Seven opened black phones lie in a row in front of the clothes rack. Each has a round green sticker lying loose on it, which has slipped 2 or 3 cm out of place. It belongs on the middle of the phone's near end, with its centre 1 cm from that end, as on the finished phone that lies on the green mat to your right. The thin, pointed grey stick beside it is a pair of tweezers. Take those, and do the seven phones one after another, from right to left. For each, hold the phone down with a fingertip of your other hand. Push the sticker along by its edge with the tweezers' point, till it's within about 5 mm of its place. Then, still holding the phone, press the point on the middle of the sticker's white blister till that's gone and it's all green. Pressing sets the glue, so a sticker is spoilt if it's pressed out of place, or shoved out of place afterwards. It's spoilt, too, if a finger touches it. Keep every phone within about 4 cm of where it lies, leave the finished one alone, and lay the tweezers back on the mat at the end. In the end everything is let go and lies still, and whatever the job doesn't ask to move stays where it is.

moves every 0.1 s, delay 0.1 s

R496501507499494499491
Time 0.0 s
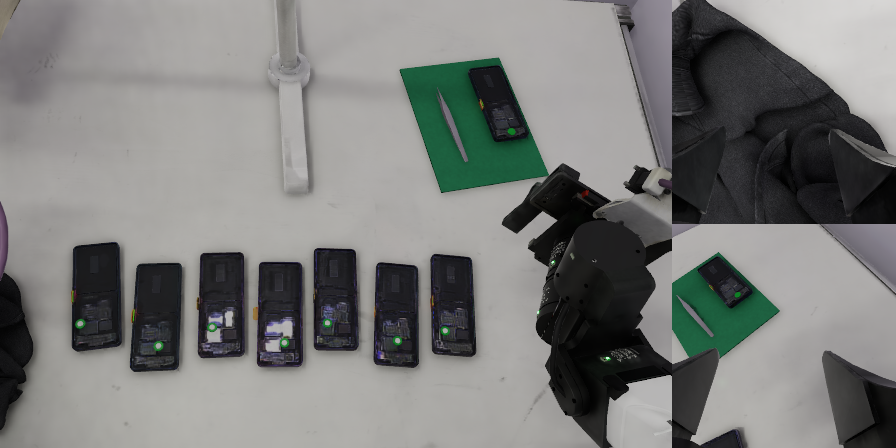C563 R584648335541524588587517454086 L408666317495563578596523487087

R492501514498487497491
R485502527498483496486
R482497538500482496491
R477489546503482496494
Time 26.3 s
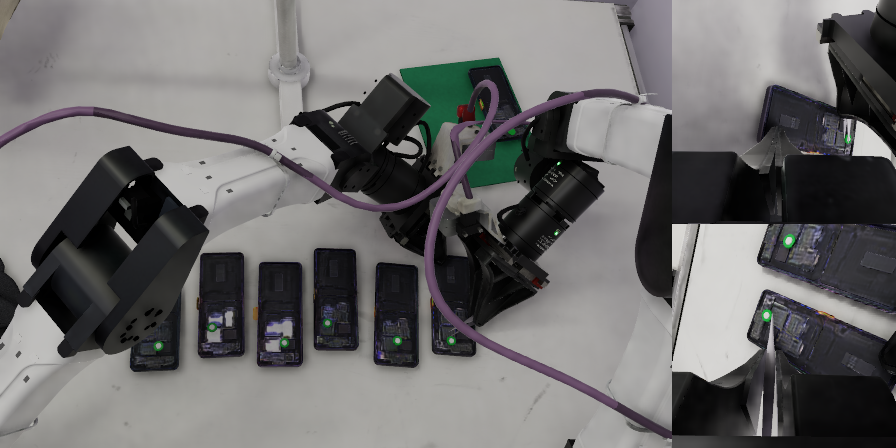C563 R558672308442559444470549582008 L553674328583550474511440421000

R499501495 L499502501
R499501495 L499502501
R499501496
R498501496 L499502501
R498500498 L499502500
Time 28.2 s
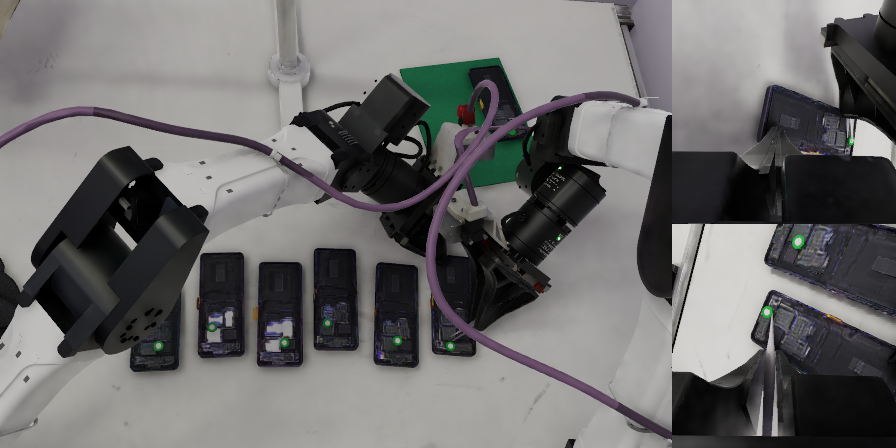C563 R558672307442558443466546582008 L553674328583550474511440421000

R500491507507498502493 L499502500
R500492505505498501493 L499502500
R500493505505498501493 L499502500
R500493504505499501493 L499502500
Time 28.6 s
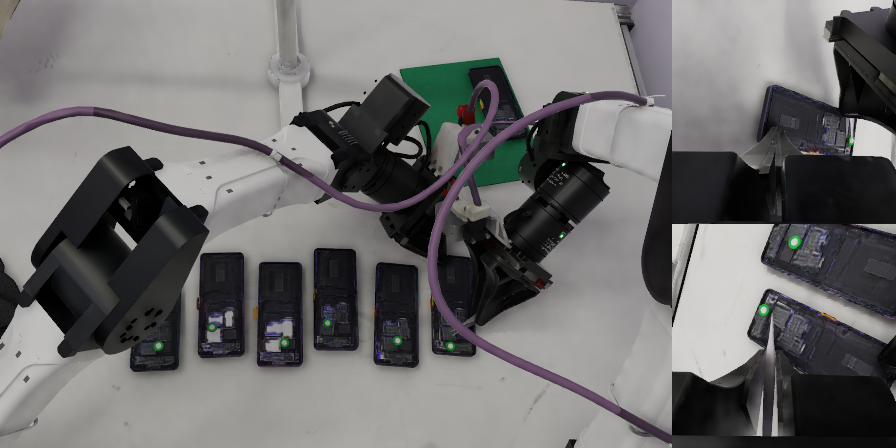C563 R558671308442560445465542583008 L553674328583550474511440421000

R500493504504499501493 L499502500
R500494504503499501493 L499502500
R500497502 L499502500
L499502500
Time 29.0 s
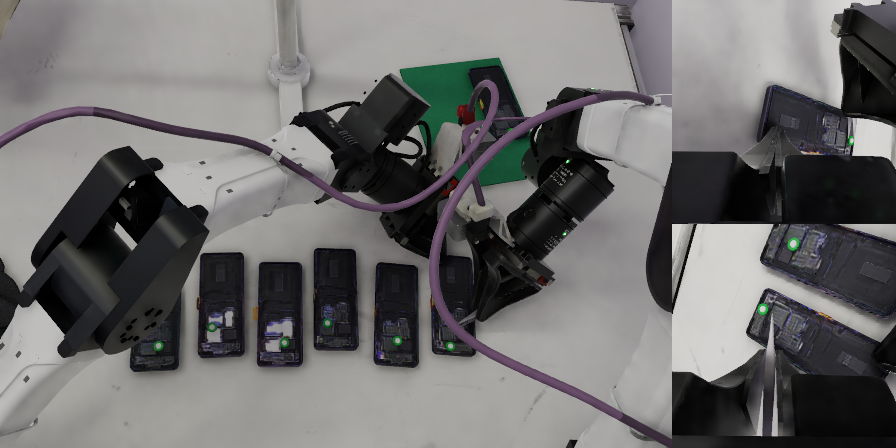C563 R558670309442561447464539585008 L553674328583550474511440421000

L499502500
L499502500
L499502500
L499502500
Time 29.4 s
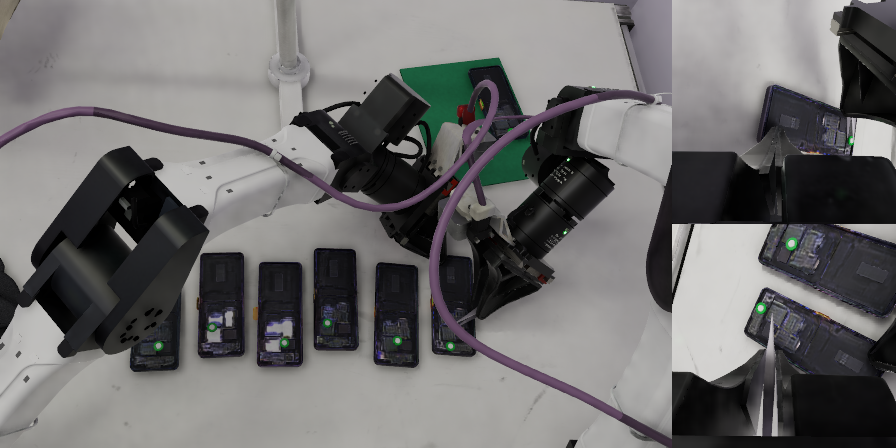C563 R558669309442562447463538585008 L553674328583550474511440421000

L499502500
L499502500
L499502500
L499502500
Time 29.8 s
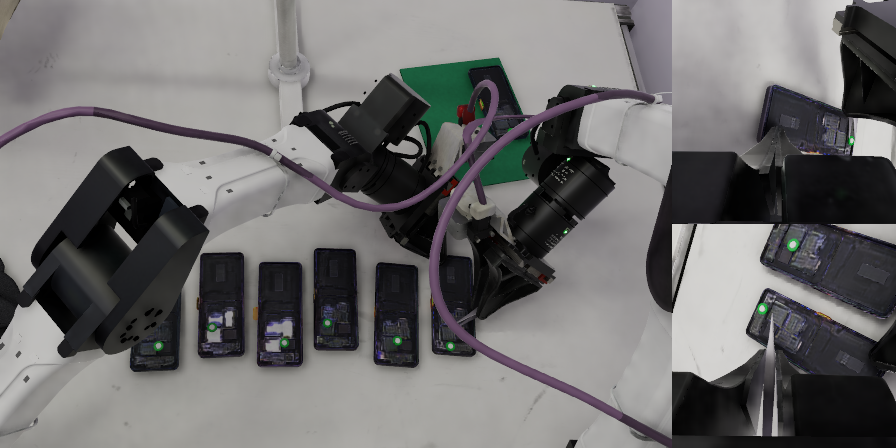C563 R558669309442561447463538585008 L553674328583550474511440421000

L499502500
R500493503504500499493 L499502500
R500485506509500499493 L499502500
R500478508513500499493 L499502500
R500472510516500499493 L499502500
R501472508517504499493 L499502500
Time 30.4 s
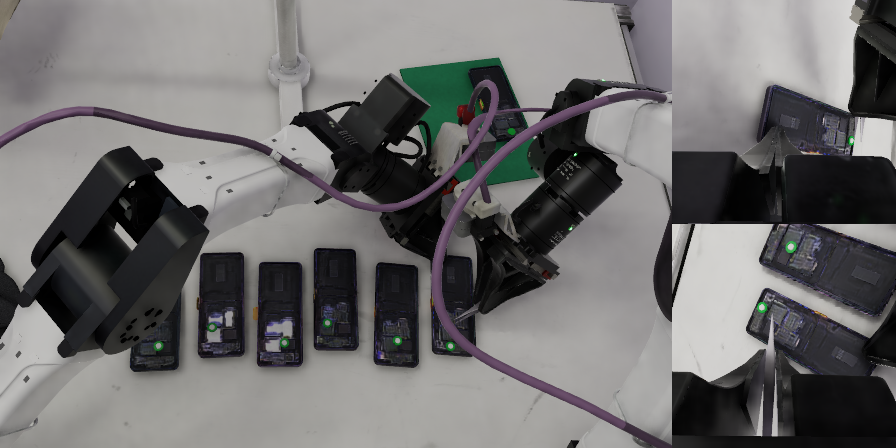C563 R558665310442565451463532587008 L553674328583550474511440421000

R501476505516507499493 L499502500
R501485500514514498493 L499502500
R501495496512520499493 L499502500
R499502496510524499493 L499502500
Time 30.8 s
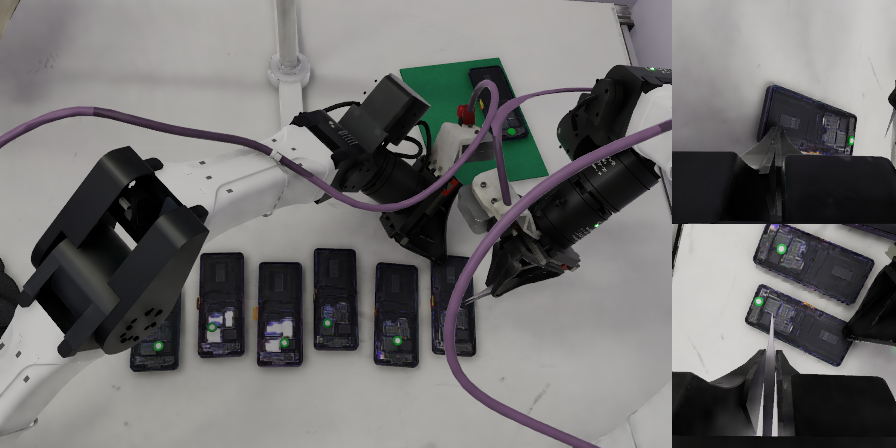C563 R559657311441573466469518593008 L553674328583550474511440421000

R498505501511526499493 L499502500
R497505505511527499493 L499502500
R496505506511528500493 L499502500
R496504507510528500493 L499502500
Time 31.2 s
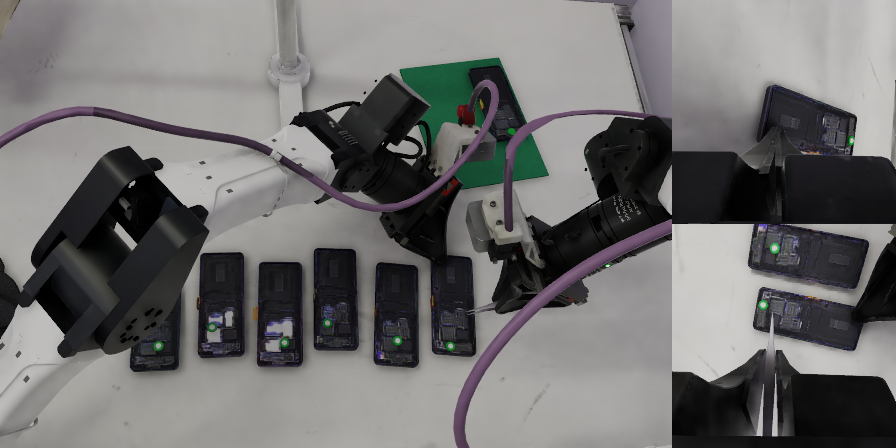C563 R559656307438577486490510599008 L553674328583550474511440421000

R495504508509529501493 L499502500
R495504508508529501493 L499502500
R494504509508529501493 L499502500
R493503509506528502493 L499502500
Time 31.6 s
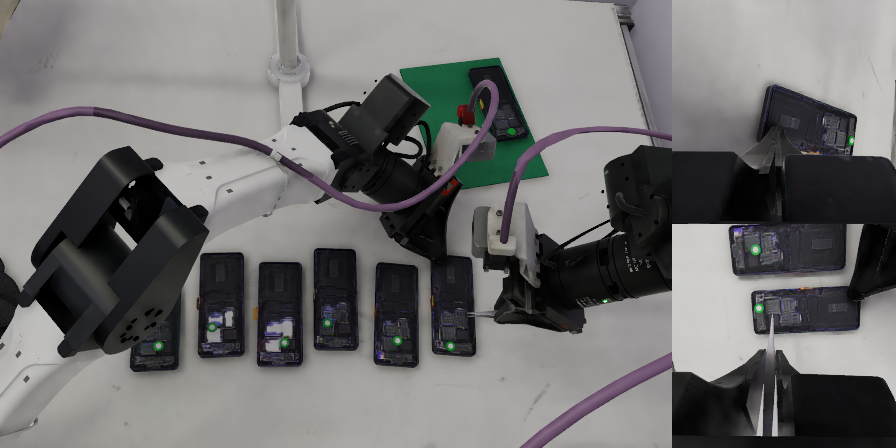C563 R559657304440579508516503599008 L553674328583550474511440421000

R493503510506528501493 L499502500
R493504510504528501493 L499502500
R494505509503529500493 L499502500
R495504510503530501493 L499502500
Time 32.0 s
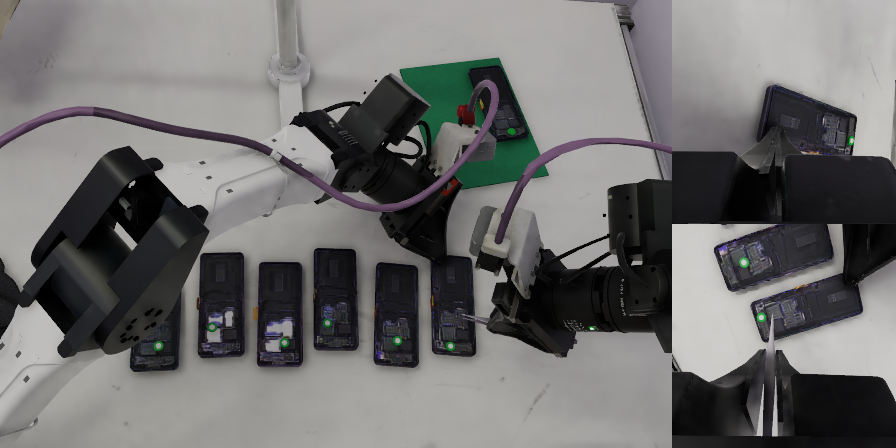C563 R557657303443579524540501592008 L553674328583550474511440421000

R496503511502530501493 L499502500
R496502512502531502493 L499502500
R495502513502531503493 L499502500
R495502513501531504493 L499502500
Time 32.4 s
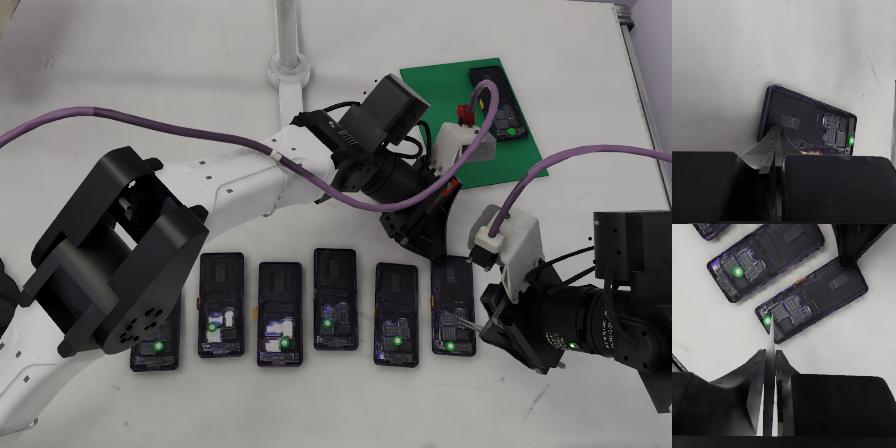C563 R556657301451580536561502579008 L553674328583550474511440421000

R495501513501532504493 L499502500
R495500515501532505493 L499502500
R494500515502532505493 L499502500
R494500515502532506493 L499502500
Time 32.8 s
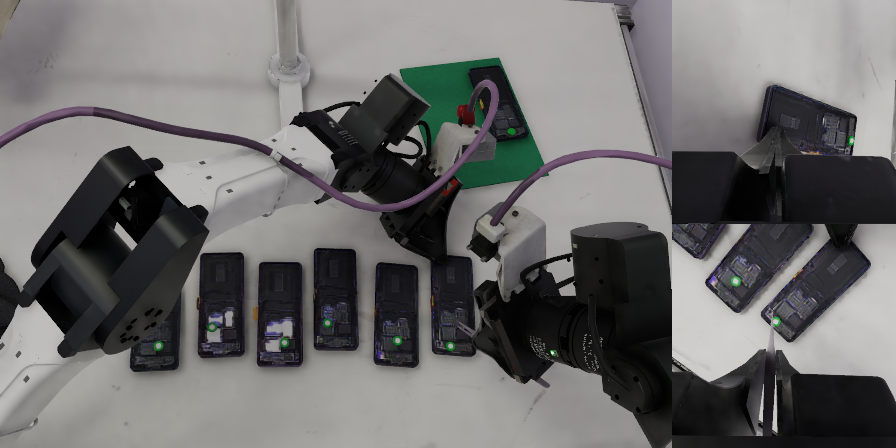C563 R554657300460581543579506561008 L553674328583550474511440421000

R494499515503532507493 L499502500
R494499516504533508493 L499502500
R494498516505533508493 L499502500
R493498515508532510493 L499502500
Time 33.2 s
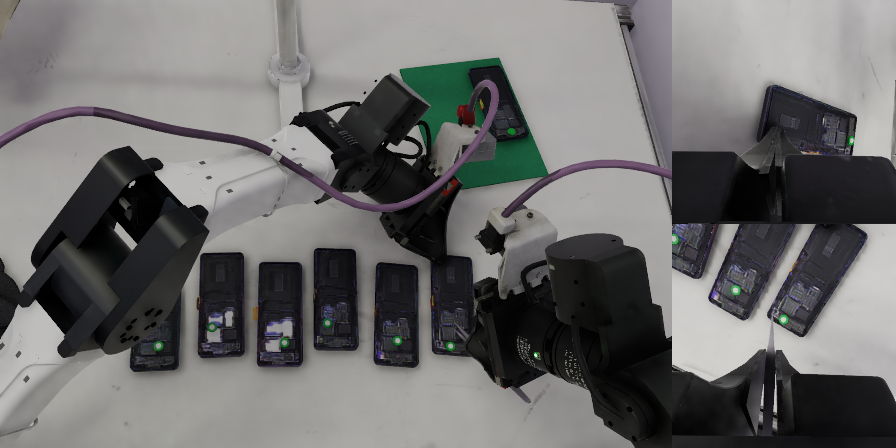C563 R553658299469582549591511540008 L553674328583550474511440421000

R493498515511531511493 L499502500
R493499515515530513493 L499502500
R492497515517529514493 L499502500
R490495516520529515493 L499502500
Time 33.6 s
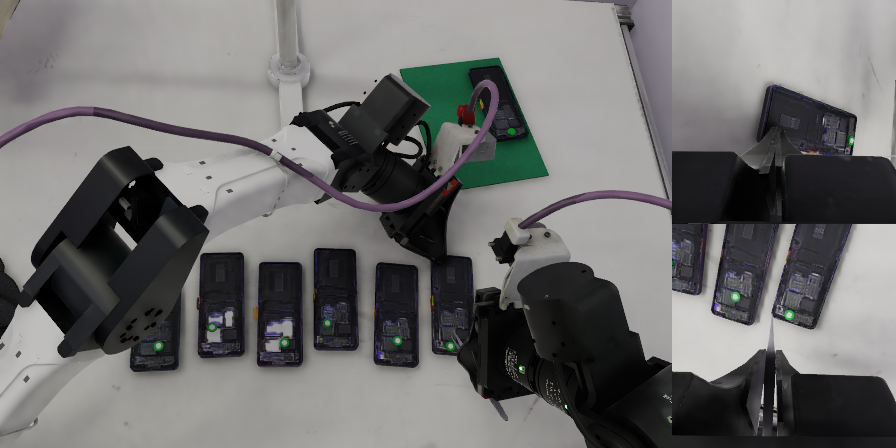C563 R552660297477579556597515519008 L553674328583550474511440421000

R489494517521529516493 L499502500
R489495516520529515493 L499502500
R489493516521530516493 L499502500
R488490516521531517493 L499502500
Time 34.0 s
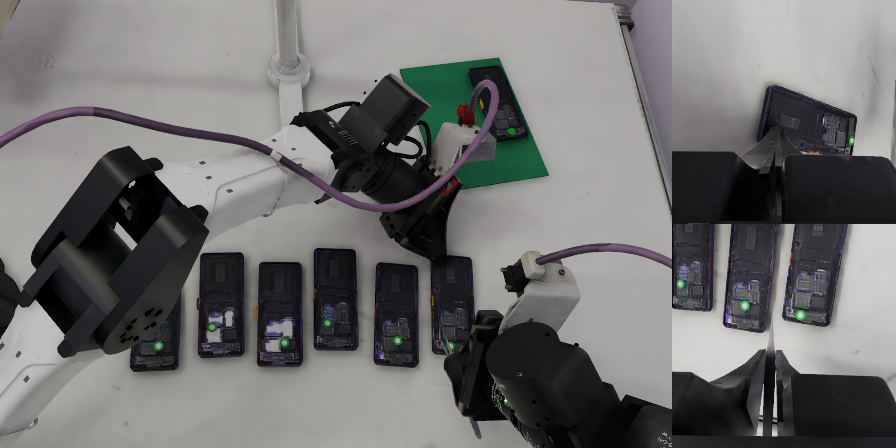C563 R549661295481571568598521505008 L553674328583550474511440421000

R488490516521532518493 L499502500
R492494516519530514493 L499502500
R496497515517527511493 L499502500
R500499515514520506493 L499502500
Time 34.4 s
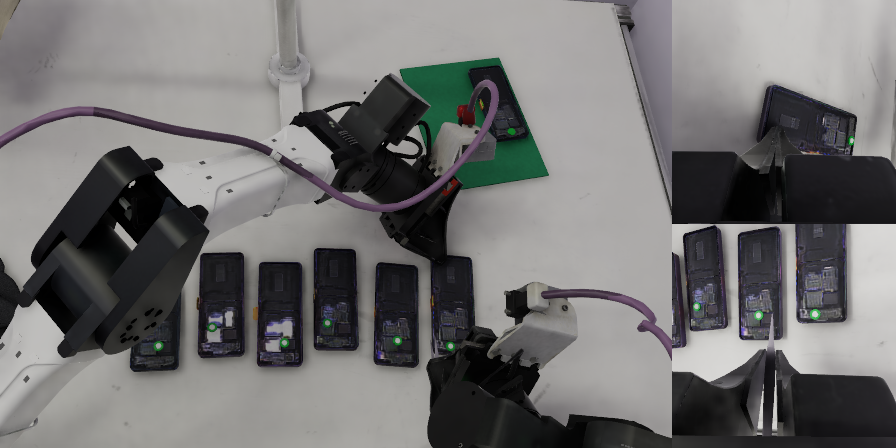C563 R546662294491562578595528489008 L553674328583550474511440421000

R502498514512515504493 L499502500
R501497513510510502493 L499502500
R499496511509507502493 L499502500
R499497510508505500493 L499502500
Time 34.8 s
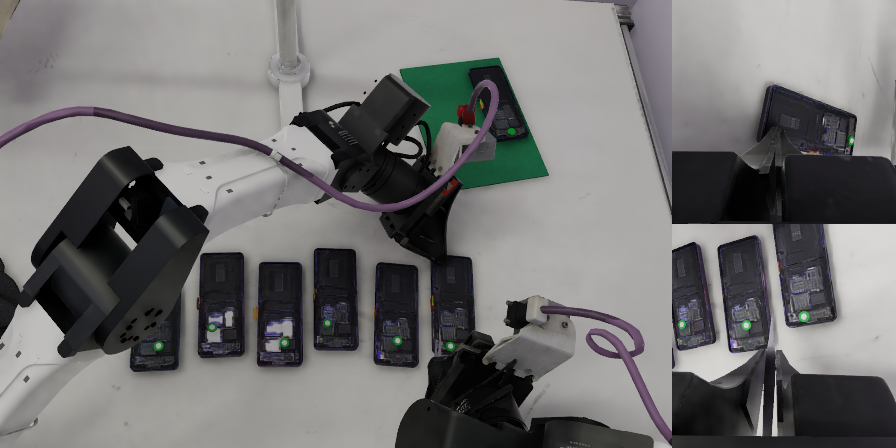C563 R547665295501560580594526479008 L553674328583550474511440421000

R499498509508503499493 L499502500
R499499509507503498493 L499502500
R499499509507502498493 L499502500
R498497509508502499493 L499502500
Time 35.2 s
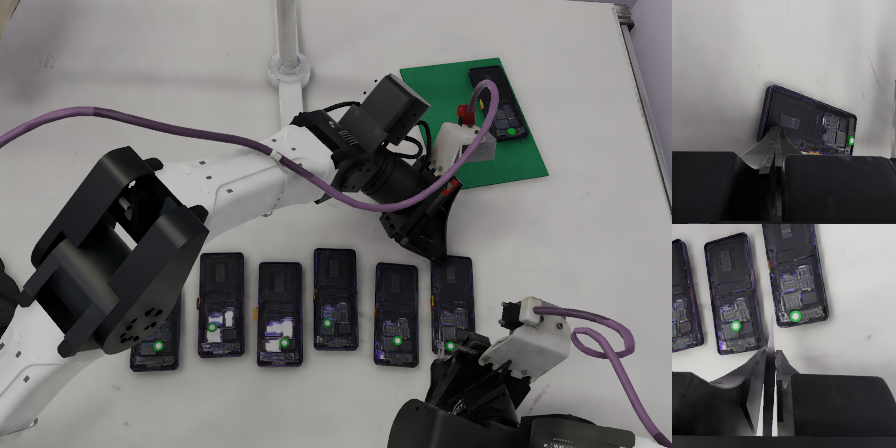C563 R548667295505561579595521478008 L553674328583550474511440421000

R496495509508502502493 L499502500
R495493509509502503493 L499502500
R495492510509502503493 L499502500
R495493510509502503493 L499502500
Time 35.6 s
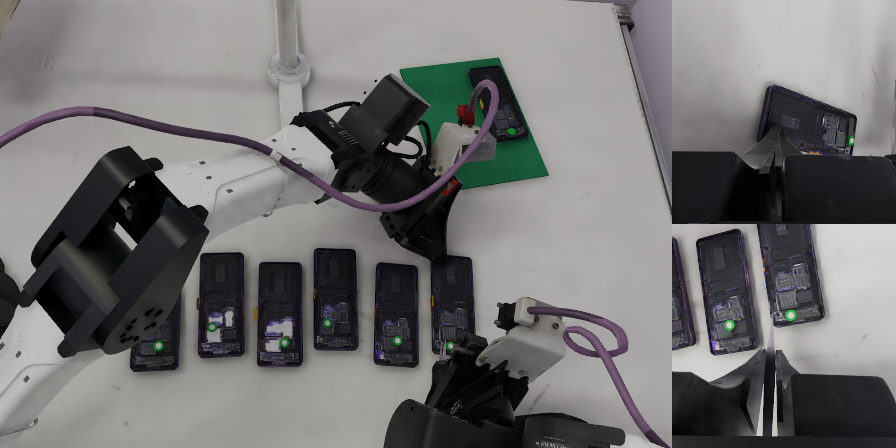C563 R549667294507561579596519477008 L553674328583550474511440421000

R495492510509502503493 L499502500
R495493509508502503493 L499502500
R495494507507501503493 L499502500
R497496505505501503493 L499502500
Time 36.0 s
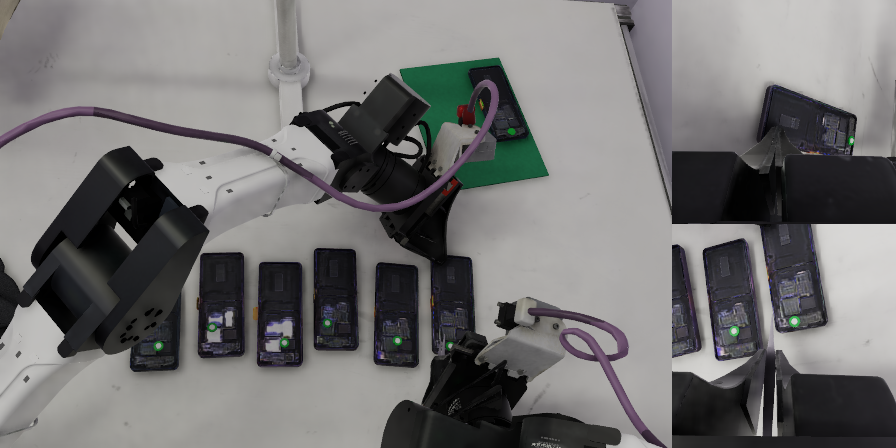C563 R548666296507557582595520477008 L553674328583550474511440421000

R499499503503501501493 L499502500
L499502501
R502502499 L499502500
R502503499 L499502500
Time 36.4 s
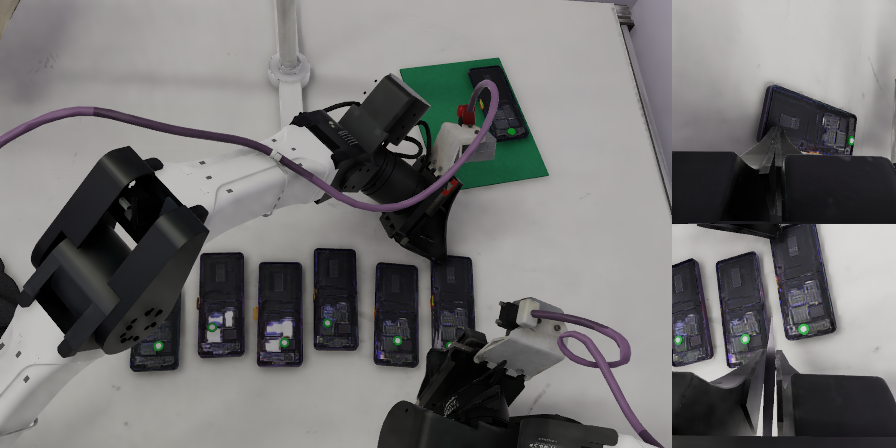C563 R547665297507554584594524477008 L553674328583550474511440421000

R502502498 L499502500
R502502499 L499502500
R502501499 L499502500
R502501499 L499502500
R502501499 L499502500
R502501499 L499502500
R501501499 L499502500
L499502500
R502504499498500498493 L499502500
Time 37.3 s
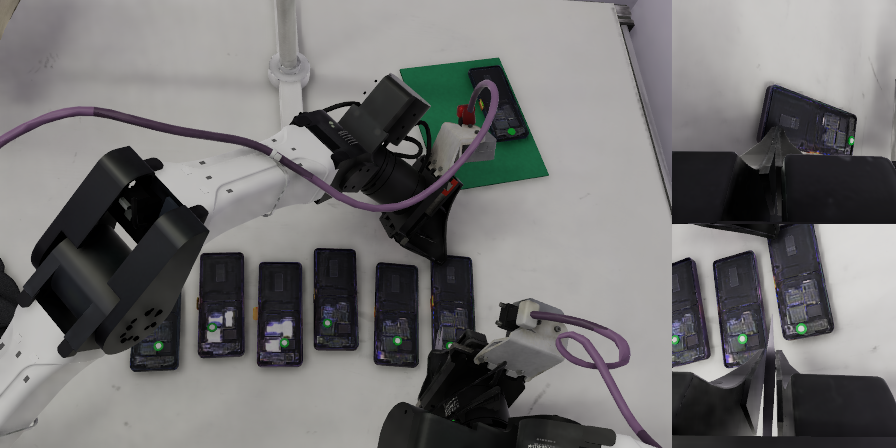C563 R548665297507554584595523477008 L553674328583550474511440421000

R503506499498500496493 L499502500
R503508498497499495493 L499502500
R502507498498499496493 L499502500
R501505498498499497493 L499502500
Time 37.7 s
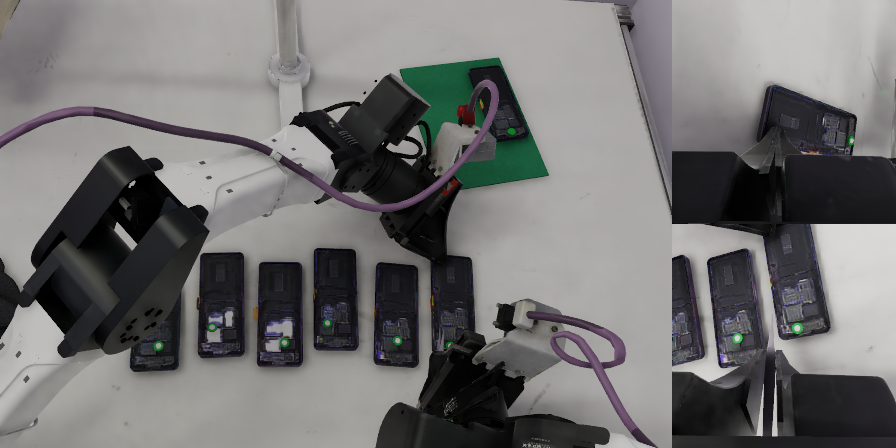C563 R548666297509555583595520477008 L553674328583550474511440421000

R499502499 L499502500
R499502499 L499502500
R499501499 L499502500
R499501499 L499502500
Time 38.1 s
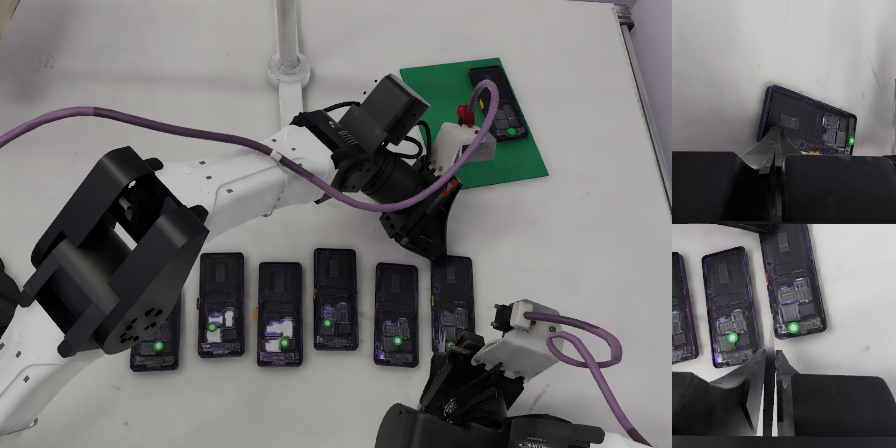C563 R549667297510555583596518477008 L553674328583550474511440421000

R499501499 L499502500
R498501499 L499502500
R498501499 L499502500
L499502500
